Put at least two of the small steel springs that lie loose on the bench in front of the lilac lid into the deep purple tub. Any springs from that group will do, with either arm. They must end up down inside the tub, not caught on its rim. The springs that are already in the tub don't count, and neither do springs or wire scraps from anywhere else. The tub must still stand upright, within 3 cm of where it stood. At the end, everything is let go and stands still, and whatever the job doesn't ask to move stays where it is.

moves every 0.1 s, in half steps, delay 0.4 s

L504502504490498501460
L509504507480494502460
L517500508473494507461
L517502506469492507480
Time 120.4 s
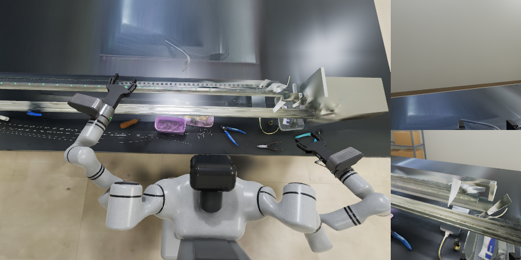C576 R617717299470558576593498538066e602695212 L436687349529525592596498471066e429705244

L520502500467492508492
L523504494467492508500
L530506485469494511500
L537508478469494509500
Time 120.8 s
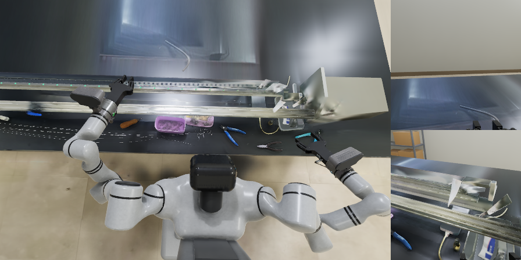C576 R617717299470558576593498538066e602695212 L439689350523547585597490479015e421697255

L546512469469492507500
L549516461471492507500e497428566
L533510474481498506500e484444532
L527510473485498506500
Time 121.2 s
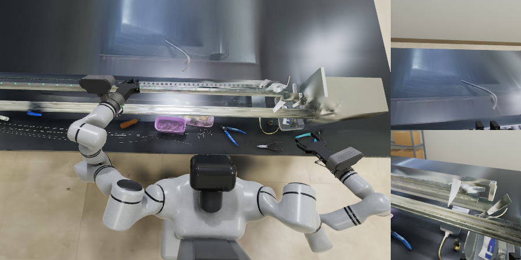C576 R617717299470558576593498538066e602695212 L446693345516568572599489488014e416684271

L539520460479494504500
L549518459479498504500e519456542
L549522461480498502500e514454536
L543522460479496504500
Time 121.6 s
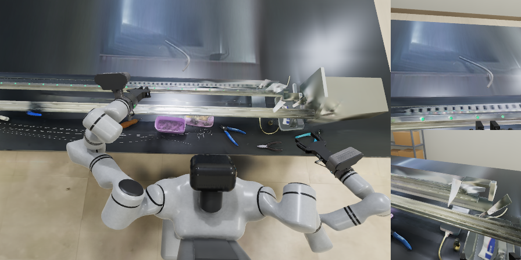C576 R617717299470558576593498538066e602695212 L454696338510579560599490496014e416673282

L547526457477496504500
L533514474488500503500e510466519
L531516473488500503500e510470517
L538524466482494502500
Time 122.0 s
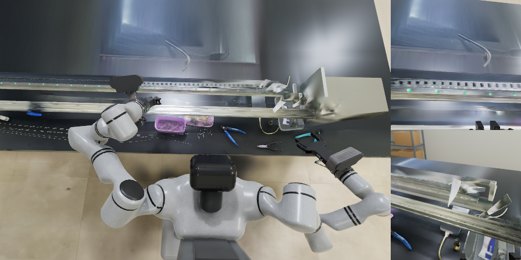C576 R617717299470558576593498538066e602695212 L462701330508587548600491501014e420667288

L551530459478496502500
L533520474486500502500
L535522476486500502500e513474511
L542534470482494502500e519470514
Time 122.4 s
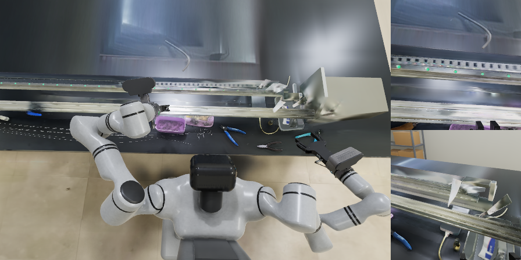C576 R617717299470558576593498538066e602695212 L470706323505593537600493505014e425662293

L550534469480494502500
L532520479486498500500
L536524482486498500500e519486510
L545538479482494502500e527484511
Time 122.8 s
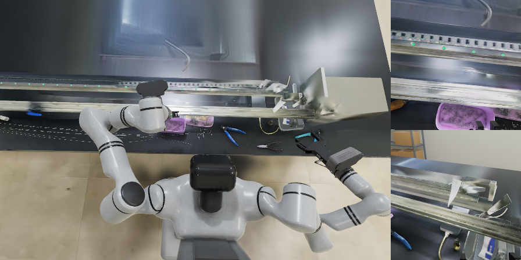C576 R617717299470558576593498538066e602695212 L479713316502597523599495510014e433660298

L553542478480496500500
L534526486486498500500
L533530490490498501500
L544542489490498501500e534504506
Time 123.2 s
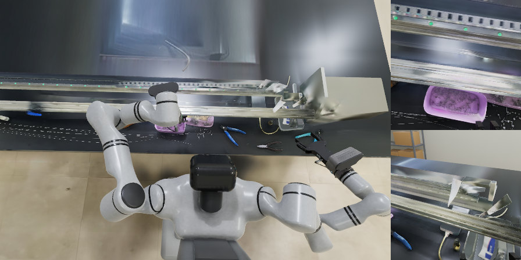C576 R617717299470558576593498538066e602695212 L486719312501599512599498513014e438659300

L554550486490500501500e542508505
L535528494
L535530494
L541542496
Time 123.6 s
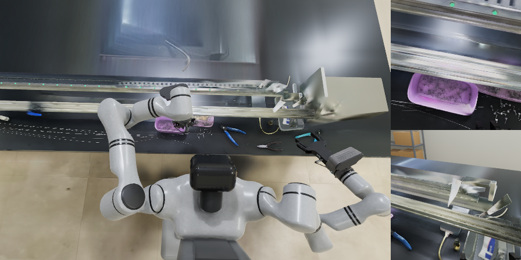C576 R617717299470558576593498538066e602695212 L494727309500600503599500516014e444660301

L545544493
L531530495
L525524497
L522524500
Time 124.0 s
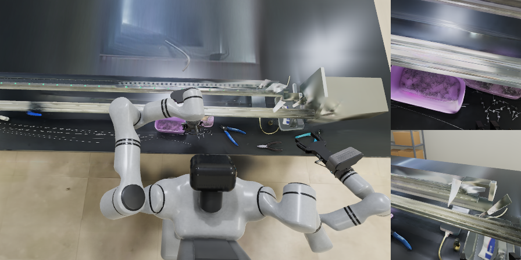C576 R617717299470558576593498538066e602695212 L503735308500600500599500516014e452663301

L520520500
L516516500
L514514500
L512512499
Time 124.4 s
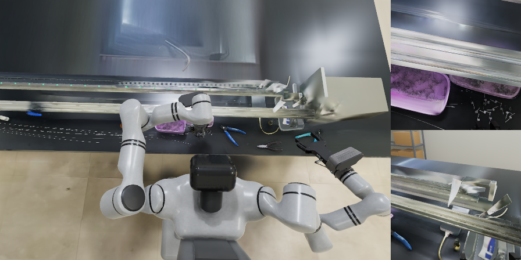C576 R617717299470558576593498538066e602695212 L508741308500600500599500516014e456665301

L510510499
L510510499
L510512501
L508508501
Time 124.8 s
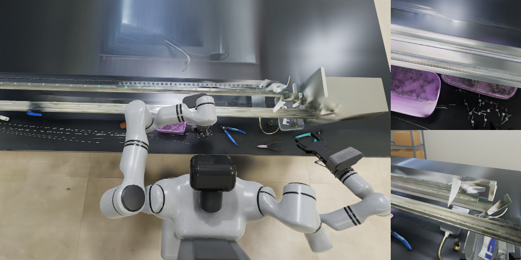C576 R617717299470558576593498538066e602695212 L510743308500600500599500516014e459667300

L504502500
hold
hold
hold
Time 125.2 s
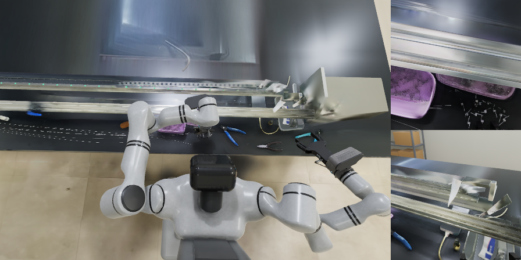C576 R617717299470558576593498538066e602695212 L512745308500600500599500516014e460667300

L500506498
L500512496
L500512496
L500512496
L500514496
L498512496
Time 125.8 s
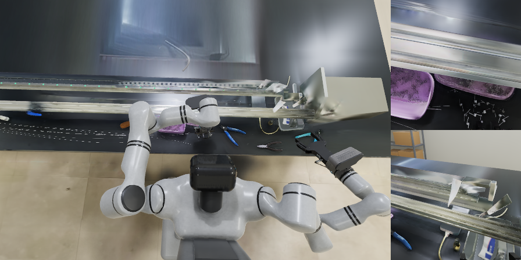C576 R617717299470558576593498538066e602695212 L513746308500600501599500515014e461668299

L498512496
L500514496
L500510496
L500510496
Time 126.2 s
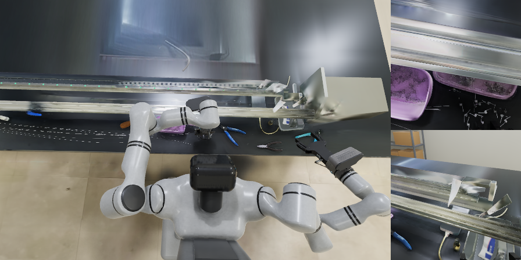C576 R617717299470558576593498538066e602695212 L513748307500600501599500515014e461669299

L500514496
L500512496
L500512496
L500514496
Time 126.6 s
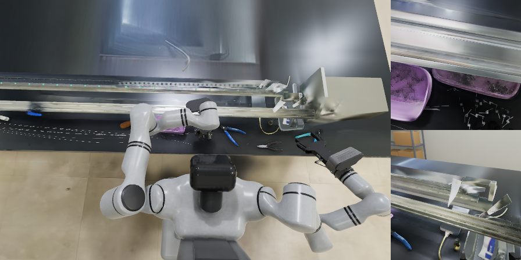C576 R617717299470558576593498538066e602695212 L513751307500600501599500515014e461671298

L498512496
L498510500
L500510502
L500510502
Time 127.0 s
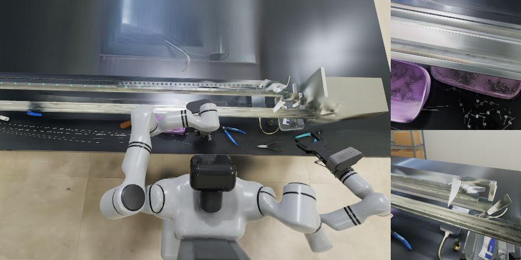C576 R617717299470558576593498538066e602695212 L513753306500600501599500515014e461672298

L500510502
L500500500
hold
hold
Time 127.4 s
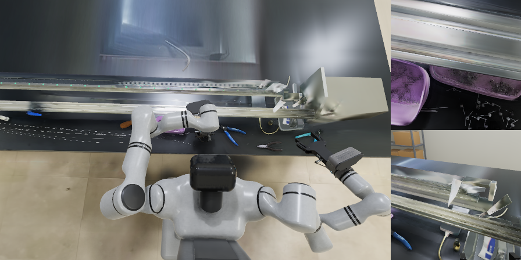C576 R617717299470558576593498538066e602695212 L513754306500600501599500515014e461672298

hold
L500504500
L500508500
L500510500500502500488
L500508500500502500488
L498504500
L496502498
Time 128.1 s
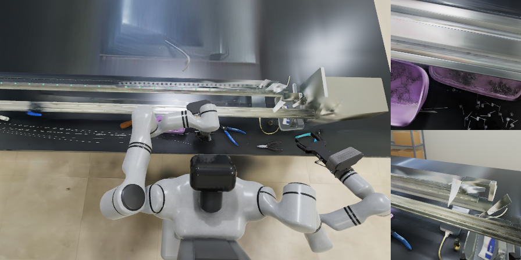C576 R617717299470558576593498538066e602695212 L513755306500600501599500516012e461673298

L496490498
L498480500
L500462502500514500498
L500450502500530498498
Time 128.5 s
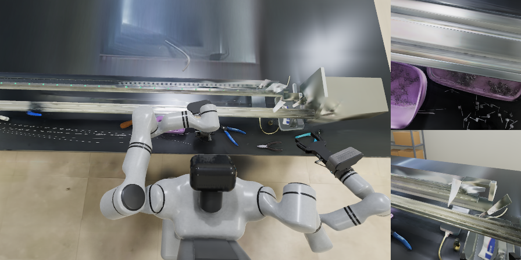C576 R617717299470558576593498538066e602695212 L513755306500600501599500515004e461672298

L494448503502534498498
L488452503502534500498
L492472503500518500498
L498490504
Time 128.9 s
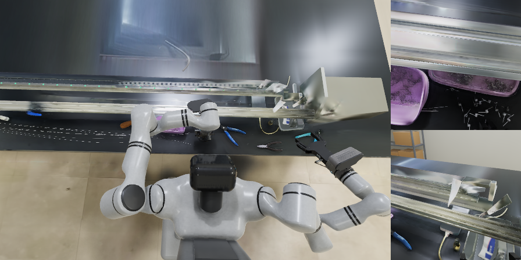C576 R617717299470558576593498538066e602695212 L513747306500600500600500500004e461669299

hold
hold
hold
L483484504
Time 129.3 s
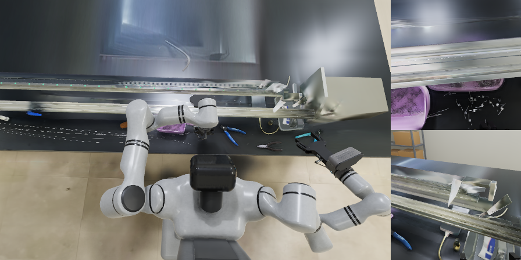C576 R617717299470558576593498538066e602695212 L512743306500600501599500489004e458665301

L465468510500498500498
L446468518
L435472521500494500498
L443480520500494502498
L441486520500494502498
L437490519
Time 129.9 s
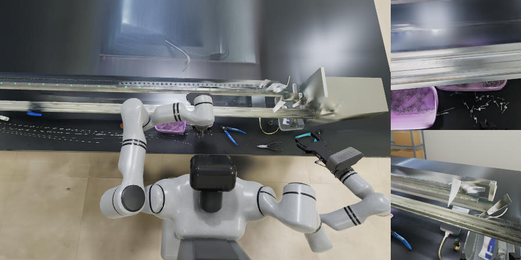C576 R617717299470558576593498538066e602695212 L506738308501600501599499489004e454663301

L433492521500494500498
L437504519500494500498
L434518519500494500498
L440520517500494500498
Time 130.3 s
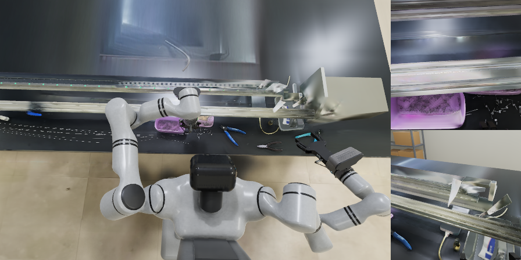C576 R617717299470558576593498538066e602695212 L494734312500600500600500492004e443661300

L454532513e468526480
L471542511500496500498e482532482
L477542504
L483532504498496500498
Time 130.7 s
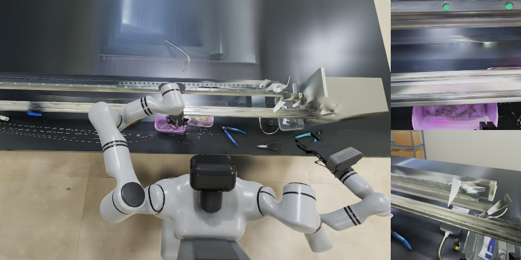C576 R617717299470558576593498538066e602695212 L481736316500600500600500495004e433663297

L490528501
L496524500
L498522498
L498518500
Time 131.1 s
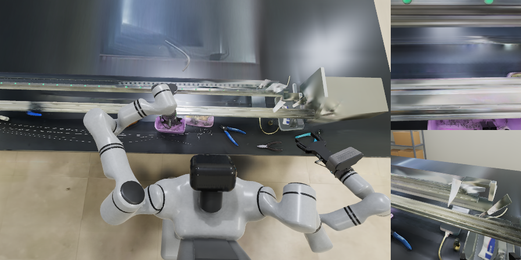C576 R617717299470558576593498538066e602695212 L476743318500600500600500498004e429667294

L498518500
L498516500
L498516498
L498512498
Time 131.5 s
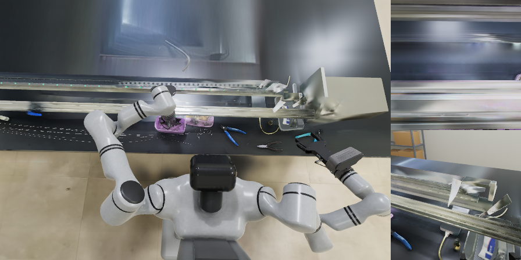C576 R617717299470558576593498538066e602695212 L475748318500600500600500498004e429669293

L498508498
hold
hold
hold
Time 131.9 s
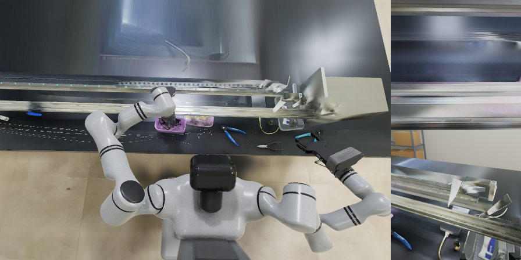C576 R617717299470558576593498538066e602695212 L475750318500600500600500498004e428670292

L500502500500500500514
L500502500500500500514
L500500500500500500510
hold
hold
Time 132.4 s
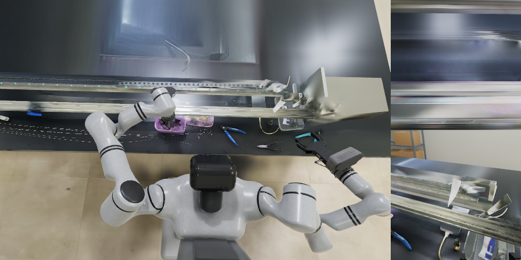C576 R617717299470558576593498538066e602695212 L475750318500600500600500498006e428670292

hold
hold
L506474499
L513448495
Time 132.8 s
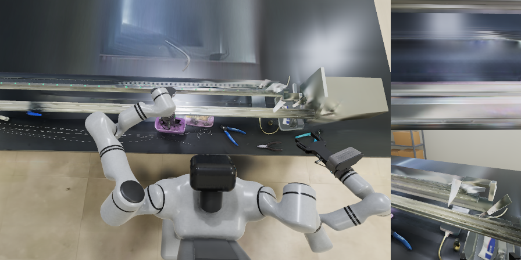C576 R617717299470558576593498538066e602695212 L475751318500600500600500498016e429669293

L541436493502494500500
L562436485502488500500
L577456480502492498500
L573480480500494500500
L569488478500494500500
L567502477500494500500
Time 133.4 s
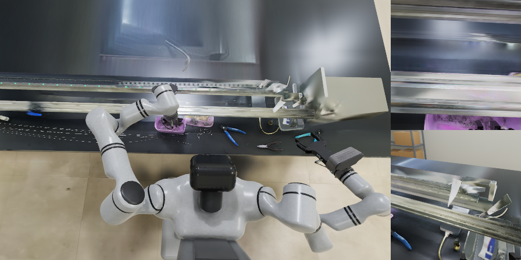C576 R617717299470558576593498538066e602695212 L484738315500600500600500506016e435666297

L563516481500494500500
L554518484500494500500
L542514487
L527518491500496500500e527520495
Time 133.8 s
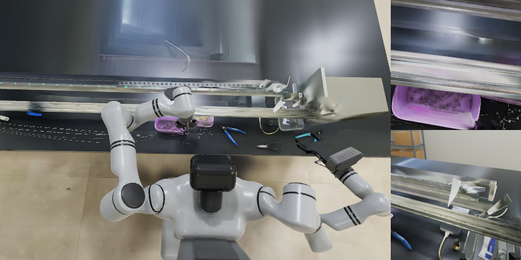C576 R617717299470558576593498538066e602695212 L497737311500600500599500512016e446665300

L519522496e517524492
L513522495500496500500
L511518495
L506514497
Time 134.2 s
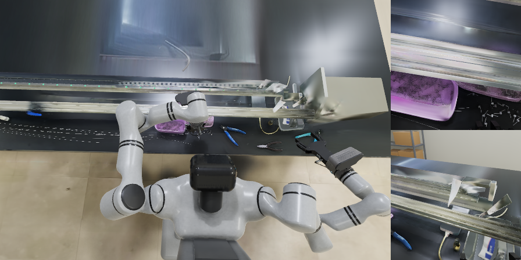C576 R617717299470558576593498538066e602695212 L504740309500600500599500515016e453667300

L506514497500496500500
L506514497
L508514497
L506510499
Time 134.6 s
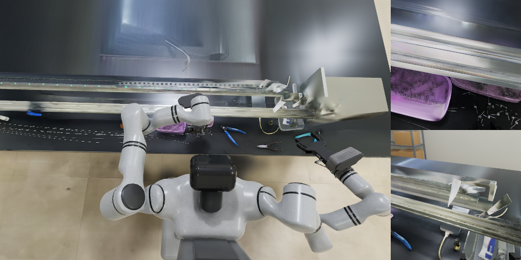C576 R617717299470558576593498538066e602695212 L506745308500600500598500517016e456671299

L502504498
hold
hold
hold
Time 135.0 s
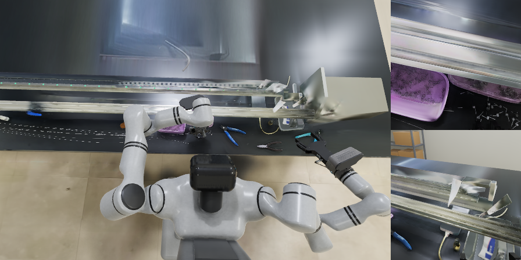C576 R617717299470558576593498538066e602695212 L507747308500600500598500518016e456672298

L500508496500486500500
L501514490500474500500
L502518486498474500500
L502518486500474500500
L501518488500472500500
L502516486500474498500
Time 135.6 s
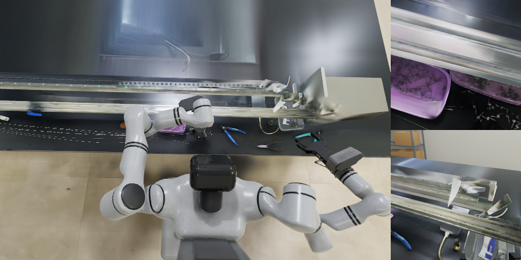C576 R617717299470558576593498538066e602695212 L507748307500600500596500529016e457673298

L499516492500486500500
L498516496
L502514500
L502510500
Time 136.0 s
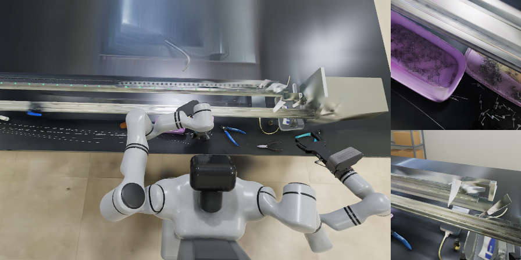C576 R617717299470558576593498538066e602695212 L508752305500600500588500548016e457677296

L500506500
L500506500
L500506498500500500494e495492506
L500510498500498500494e493492505
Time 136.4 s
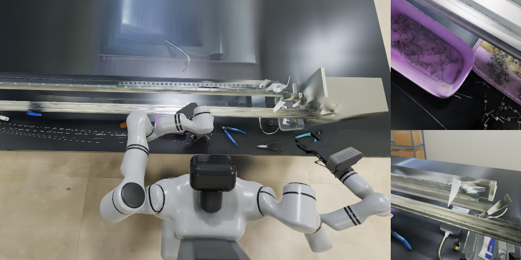C576 R617717299470558576593498538066e602695212 L508754304500600500587500549016e457678295

L500500500
hold
hold
hold
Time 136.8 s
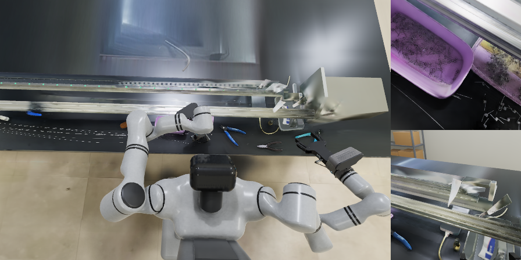C576 R617717299470558576593498538066e602695212 L508754305500600501587500549010e457678295

hold
L502500500502502498491
L500502500502502500491
L498504500
